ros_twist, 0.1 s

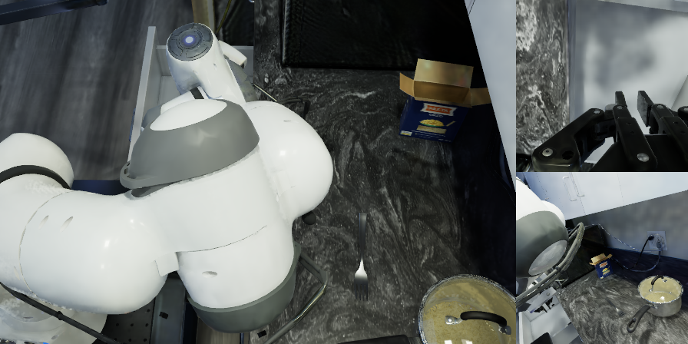R 240 400 41, 5 28 -96, -99 -10 -8, 20. Camera 320 -312 981, 0 54 -84, 100 -1 0

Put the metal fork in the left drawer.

twist: {linear: {x: 0.126, y: -0.078, z: 0.010}, angular: {x: -0.13, y: 0.03, z: -0.07}}
gripper: {position: 0.020}
